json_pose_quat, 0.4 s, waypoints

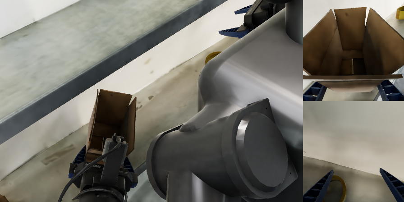R 344 -322 132, 80 20 -57, 25 -97 2, 101. L 270 204 79, 75 -58 -32, -66 -69 -29, 82. Camera -123 416 788, 47 -43 -77, -67 -74 0
{"right": {"position": [0.344, -0.322, 0.132], "rotation": [0.050, -0.877, -0.118, -0.463], "gripper": 0.101}, "left": {"position": [0.270, 0.204, 0.079], "rotation": [0.098, 0.719, -0.379, 0.575], "gripper": 0.082}}

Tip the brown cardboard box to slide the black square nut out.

{"left": {"position": [0.269, 0.206, 0.082], "rotation": [0.080, 0.713, -0.380, 0.585], "gripper": 0.075}}
